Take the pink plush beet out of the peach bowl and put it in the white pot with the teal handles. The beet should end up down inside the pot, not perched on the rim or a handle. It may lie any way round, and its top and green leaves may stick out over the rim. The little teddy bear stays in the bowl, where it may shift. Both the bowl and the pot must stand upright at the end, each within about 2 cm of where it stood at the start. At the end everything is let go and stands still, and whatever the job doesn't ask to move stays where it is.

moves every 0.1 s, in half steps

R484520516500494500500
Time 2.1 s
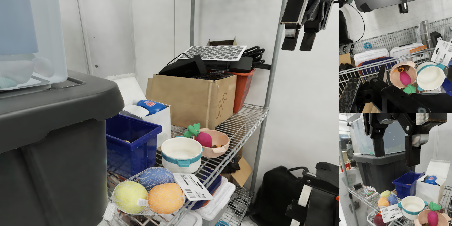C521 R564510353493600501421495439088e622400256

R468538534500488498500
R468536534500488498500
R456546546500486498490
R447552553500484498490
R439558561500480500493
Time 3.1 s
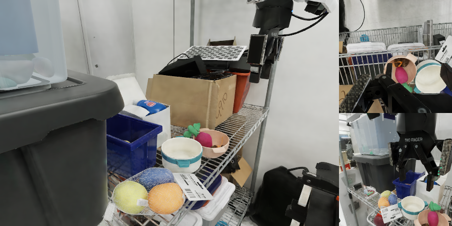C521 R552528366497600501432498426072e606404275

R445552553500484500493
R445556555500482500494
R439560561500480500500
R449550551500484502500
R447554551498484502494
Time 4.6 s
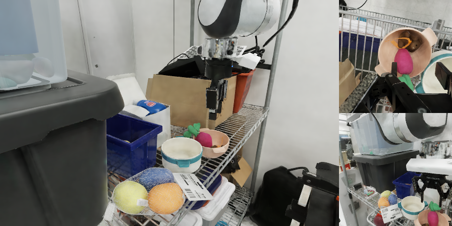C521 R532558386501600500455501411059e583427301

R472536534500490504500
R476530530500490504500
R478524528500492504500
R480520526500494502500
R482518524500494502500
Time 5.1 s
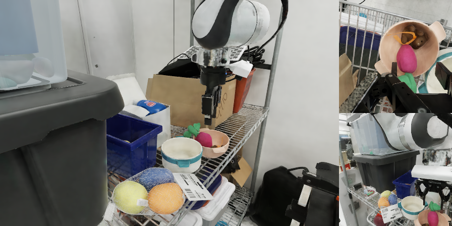C521 R530563389501600501458501409059e580432304

R482518524500494502500
R484518522498492502500
R486514520498494502500
R490508516
R492504512
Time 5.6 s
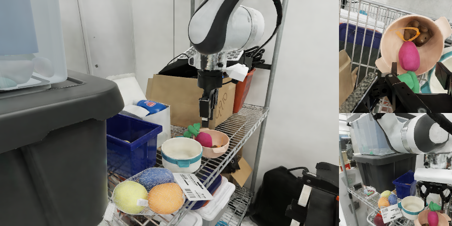C521 R528566390501600501460501408059e579434306

R494500510
R494500508
R494500508
R496500506
R498502504
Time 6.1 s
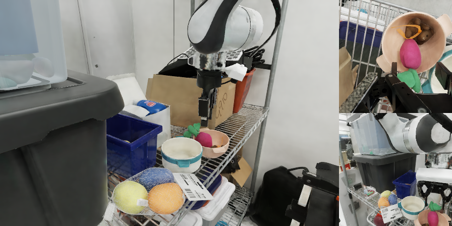C521 R528566392500600500461501408059e579435306

hold
hold
hold
hold
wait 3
R500528498500494500500
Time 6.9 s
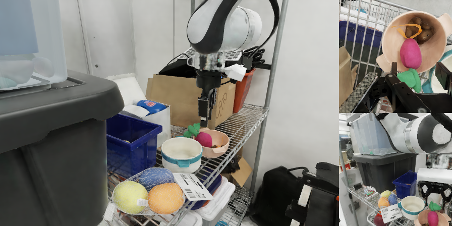C521 R527566392500600500462500408059e579436307

R500554498500490500500
R500554498502490500500
R498562504502492502500
R496560510504494502500
R496556512504494504500
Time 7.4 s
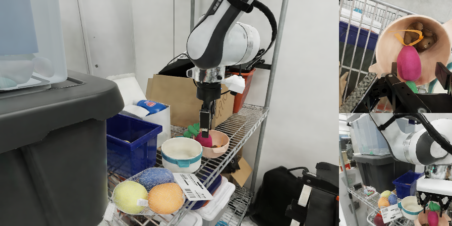C521 R528576390501600498466499406059e578440309

R494548514504494504500
R494542512504496502500
R494532512506496502500
R494522512506498502500
R494520510506498502500
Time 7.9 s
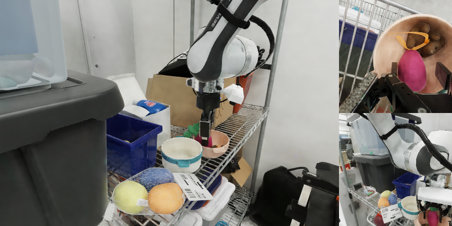C521 R528582390501600498468499405059e577445312

R494518510
R494520510
R496522510
R496520510
R496514510504498502460
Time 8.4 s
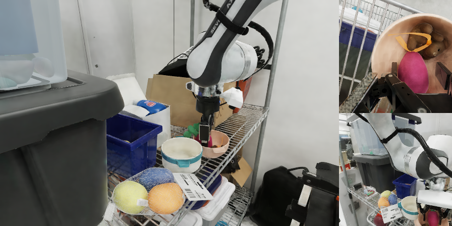C521 R528585390501600498468499405057e576447312

R496508510504498502460
R496504510504498502460
R496502510504500502460
R496504508504500502465
R498504506504500502468
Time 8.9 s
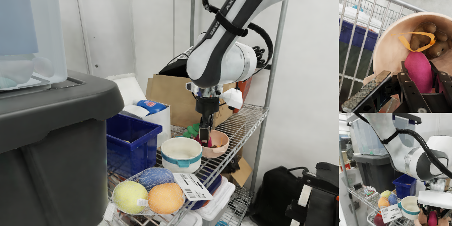C521 R528586391501600499469499405032e576447313

R498504504504500502468
R500502502502500500468
hold
hold
hold
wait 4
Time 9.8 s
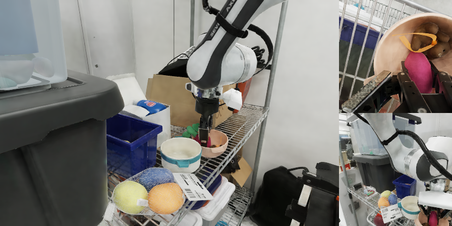C521 R527586392500600500469500405032e576448313

hold
R504484496
R506470496
R508438492
R510406490
R504380474498510500490
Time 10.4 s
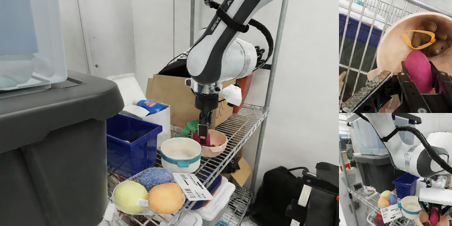C521 R526581393499600502469501405032e577445311

R500364456496518498490
R485390432496528498490
R469420410496536498490
R467454408496534496490
R467478410496536496490
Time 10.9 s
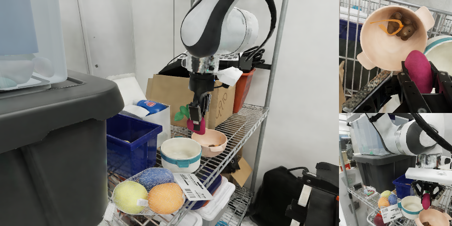C521 R519567384498600501455500411032e577434304

R473488422496534496490
R479490436498532498490
R483486446498530498490
R492482462500522500490
R494484468500518500490
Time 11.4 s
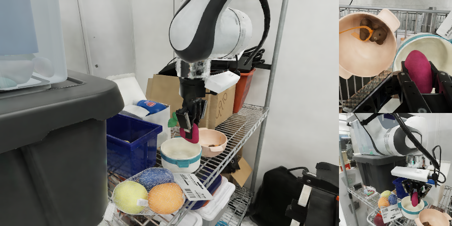C521 R513568375501600501442501418032e574433300

R494486472500516502490
R494486472500514502490
R494488472498514502490
R494488472498512502490
R494488474498512502490
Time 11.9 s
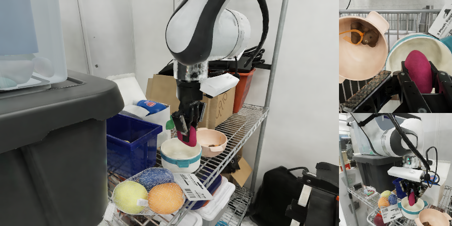C521 R511569372501600500438501421032e572433299

R494490474500512502490
R496488478500510502490
R500488482500508502490
R502486486500508502490
R504484490500508502490
